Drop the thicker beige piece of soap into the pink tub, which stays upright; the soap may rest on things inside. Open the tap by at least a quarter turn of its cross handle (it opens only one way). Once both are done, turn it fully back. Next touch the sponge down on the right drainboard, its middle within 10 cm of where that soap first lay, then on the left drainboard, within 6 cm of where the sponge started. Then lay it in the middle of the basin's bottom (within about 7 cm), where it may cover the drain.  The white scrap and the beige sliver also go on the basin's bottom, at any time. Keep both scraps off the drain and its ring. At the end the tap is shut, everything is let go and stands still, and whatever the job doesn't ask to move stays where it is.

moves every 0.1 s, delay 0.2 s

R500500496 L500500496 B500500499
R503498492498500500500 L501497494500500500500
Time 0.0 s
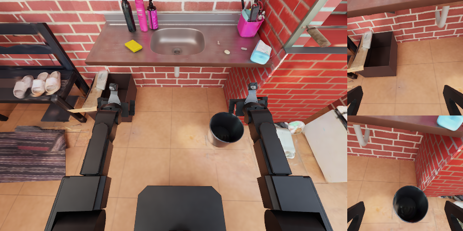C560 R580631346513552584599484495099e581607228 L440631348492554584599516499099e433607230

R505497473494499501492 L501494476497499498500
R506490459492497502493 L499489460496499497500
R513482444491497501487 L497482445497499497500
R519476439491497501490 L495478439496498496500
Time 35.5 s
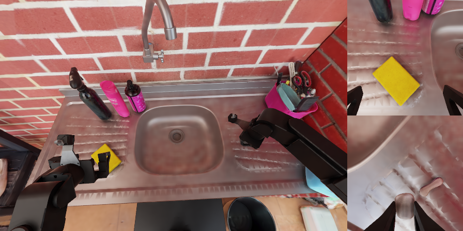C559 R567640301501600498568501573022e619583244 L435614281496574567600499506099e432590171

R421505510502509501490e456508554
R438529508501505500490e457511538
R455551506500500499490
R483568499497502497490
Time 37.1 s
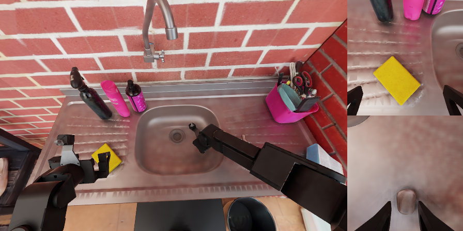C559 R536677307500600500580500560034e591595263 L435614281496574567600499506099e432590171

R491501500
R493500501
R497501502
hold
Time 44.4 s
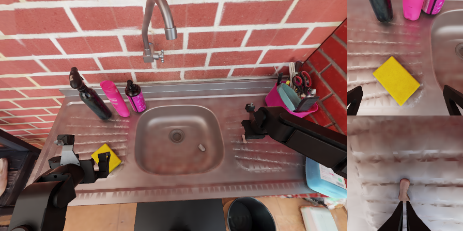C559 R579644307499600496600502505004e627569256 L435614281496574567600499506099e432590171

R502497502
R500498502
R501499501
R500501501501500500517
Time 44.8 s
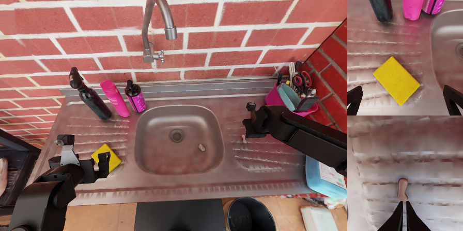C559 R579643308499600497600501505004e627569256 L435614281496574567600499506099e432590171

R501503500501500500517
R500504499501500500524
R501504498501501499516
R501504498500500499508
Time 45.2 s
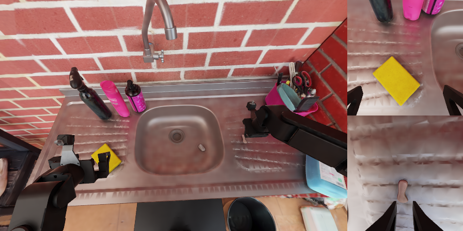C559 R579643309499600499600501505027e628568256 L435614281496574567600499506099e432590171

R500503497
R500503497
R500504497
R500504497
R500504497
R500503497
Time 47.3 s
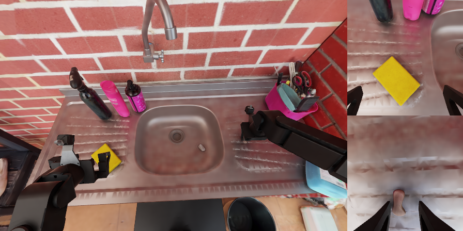C559 R580650308500600499600500503034e626571255 L435614281496574567600499506099e432590171

R492507495
R492507495
R493507495
R493507495498500501473
R493507495498501501473
R494506495498501501486
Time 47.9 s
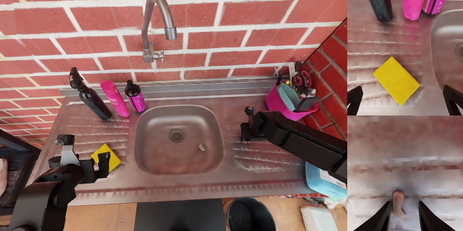C559 R580650308500600500600500504022e626572255 L435614281496574567600499506099e432590171

R494504495499501501493
R494499498498501501493
R495494500498500502493
R495484502
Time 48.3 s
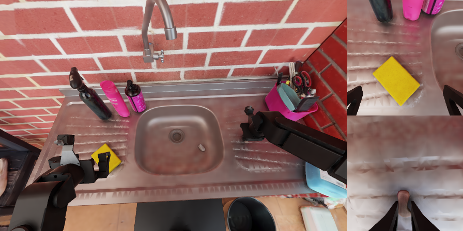C559 R580650307500600499600500503015e626572255 L435614281496574567600499506099e432590171

R497475503
R496475506
R501481508e507486507
R501490505e504490506
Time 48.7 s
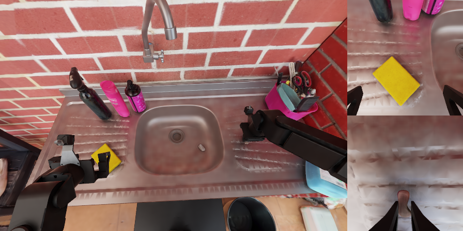C559 R578645306499600497600501503015e626570256 L435614281496574567600499506099e432590171

R501493504
R500496502
R501496502
R501497502
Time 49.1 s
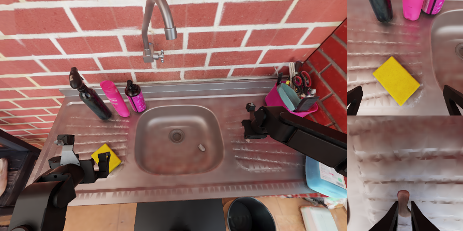C559 R578643307499600497600501503015e627568257 L435614281496574567600499506099e432590171

R501498501
hold
hold
R497500500501498500490
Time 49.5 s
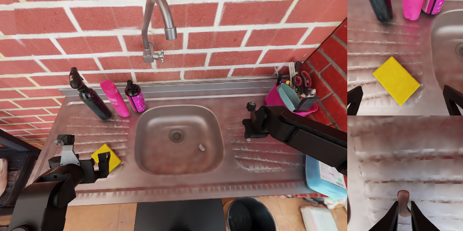C559 R579642307499600497600501503015e628568257 L435614281496574567600499506099e432590171

R493500499500497500490
R476498494500488499490
R459497490501480500490
R438496485501473502490
R424497483501469503490
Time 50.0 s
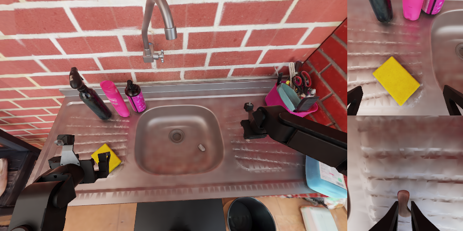C559 R574641305502600498599499516015e625568260 L435614281496574567600499506099e432590171

R419495482501468503490e465511538
R424494483501468502490e461508540
R431501485502465502490
R435511485501465502490
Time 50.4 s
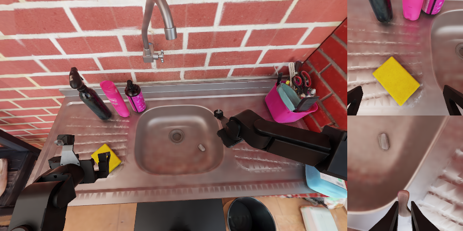C559 R547640299501600499583500556015e615571271 L435614281496574567600499506099e432590171

R454536488500480500490
R469555497501495500490e461524508
R490566497e470525498
R499568493498500496490
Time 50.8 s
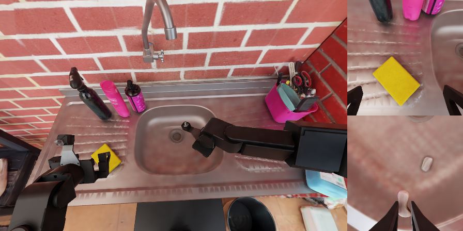C559 R527649296496600502561501579015e602576279 L435614281496574567600499506099e432590171

R501556495498501497490
R499544497498500497490
R497532498
R495526496
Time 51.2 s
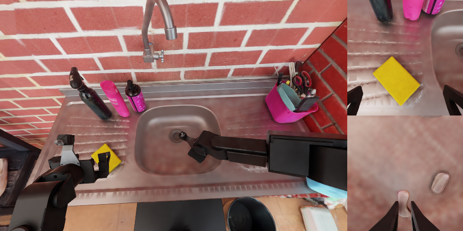C559 R528669295499600501560500580015e594582278 L435614281496574567600499506099e432590171

R495518494e489512493
R494513493e492510493
R493508495500501501514
R491503499501500501514
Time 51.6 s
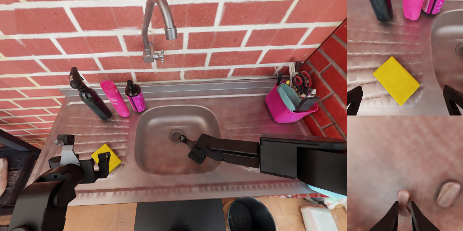C559 R529676294500600499561501580015e591585277 L435614281496574567600499506099e432590171

R491502499500499501511
R492503498
R492503499
R492502499
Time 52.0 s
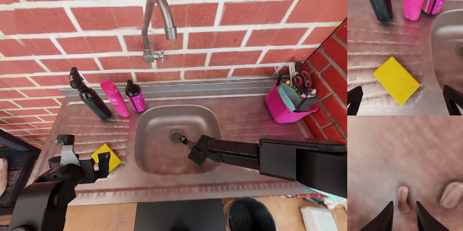C559 R529677294500600499561501580027e591586276 L435614281496574567600499506099e432590171

R493502498
R497502498
hold
hold
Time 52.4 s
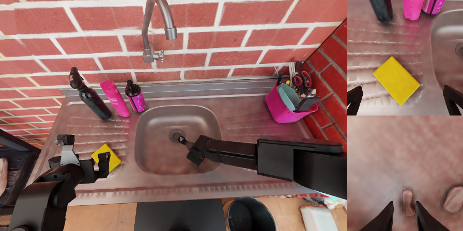C559 R527677293499600499560501580027e590586276 L435614281496574567600499506099e432590171

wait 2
R499496500
R499492500501499500500
R498473501504497502500
R499455501506495504500
R501438505508492506500
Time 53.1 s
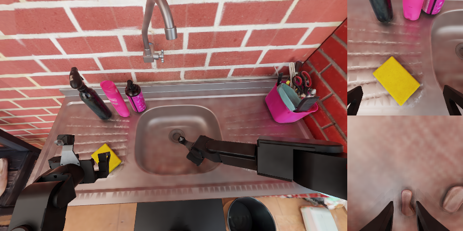C559 R525674293500600501559500580027e592585276 L435614281496574567600499506099e432590171

R506430513509492505500
R500427520512489507506
R496428525515486509506e530471506
R498433533517485510511e529469505
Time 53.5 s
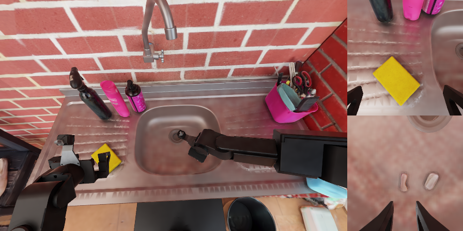C559 R524650297492599513550493587030e601577279 L435614281496574567600499506099e432590171

R500438539518485511508
R501440546519485509512
R501441549519486509508
R501443549519486508512
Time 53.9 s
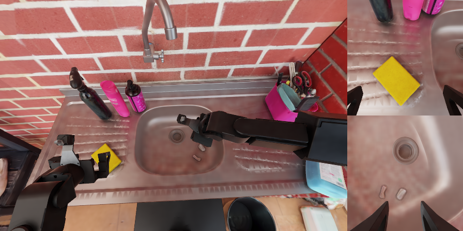C559 R521626312472591531530478593043e609565283 L435614281496574567600499506099e432590171

R503445549519486508508
R499447551519486508513e511472505
R498450554519488508509e506477506
R489454554516490508509
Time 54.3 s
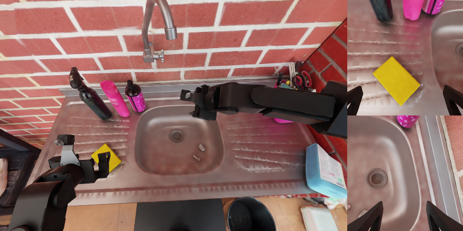C559 R515603329449574543510456589057e613552288 L435614281496574567600499506099e432590171

R481457552514492505505
R469462547511494504500
R462469539508495503500
R469478531505497502500
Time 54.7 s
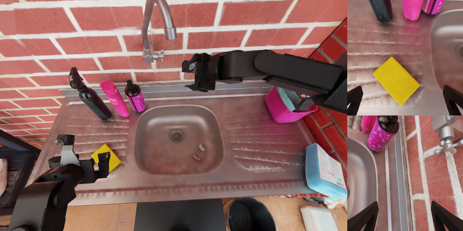C559 R508587348435560548503440580065e609545294 L435614281496574567600499506099e432590171

R478485525504499501500
R490491516
R496495509
R500496504e499501500
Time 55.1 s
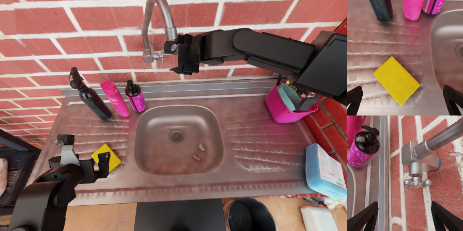C559 R497581357432556548502436576065e600542301 L435614281496574567600499506099e432590171

R500495503
R499495502
hold
hold
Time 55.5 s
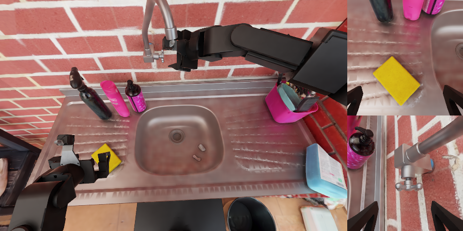C559 R497579358432555549502435576065e598542301 L435614281496574567600499506099e432590171

R497501502
R495503504499499501500
R491506509
R489510515498501499500
R487511516498501499494
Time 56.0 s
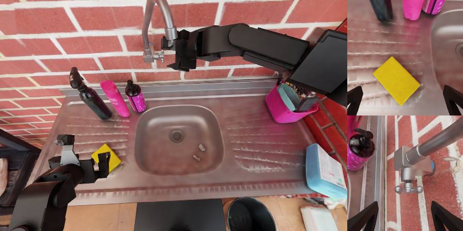C559 R495580359431554548502436577065e595542302 L435614281496574567600499506099e432590171

R486512513499500499494
R491511512500500499492
R493510510
R497506507
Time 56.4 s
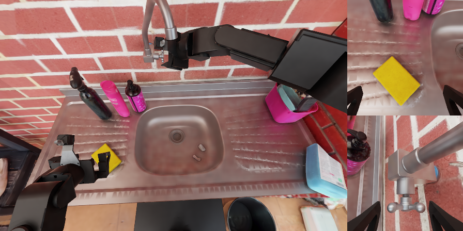C559 R489585364431555546502437578058e589543305 L435614281496574567600499506099e432590171

R498504504
R500502502500500499471
R500501501500500499471
R500500500501500499485
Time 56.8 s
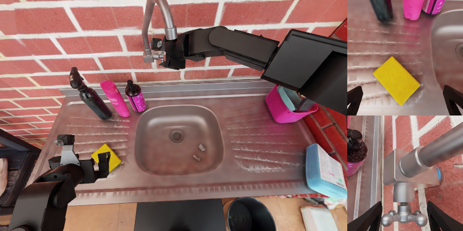C559 R487586366431556547502438578042e586544306 L435614281496574567600499506099e432590171

R500500500501500499488
R500500500506500500488
R499499500512500500488
R502498501516501500490
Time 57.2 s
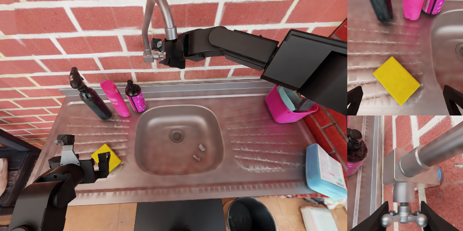C559 R487586366432555549502435576040e587545305 L435614281496574567600499506099e432590171

R504498502518501500490
R504499502520502501490
R504499502522502501490
R504499501523502501490
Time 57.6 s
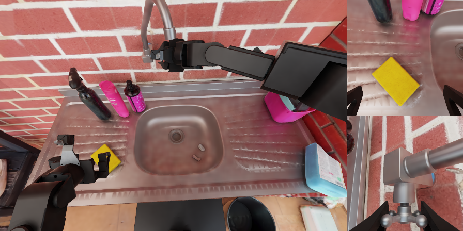C559 R487585367432539563502416554040e587549304 L435614281496574567600499506099e432590171

R504499501525502501490
R504499501526502501490e497524491
R503499501527502501490e494525491
R501497501527502502490
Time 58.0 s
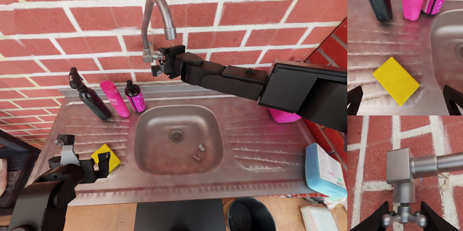C559 R487584367433510574503401516040e586556301 L435614281496574567600499507099e432590171

R501499500527502502490
R502499502526502501490
R501499502526502501490
R501499501524502502490
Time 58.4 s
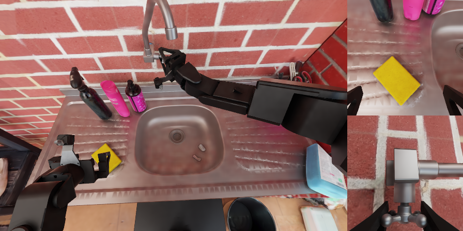C559 R488582367435478572503404473040e580564299 L435614281496574567600499506099e432590171

R501500501522502502490
R501499502520502501490
R500499502518502501490
R501499502515502502490
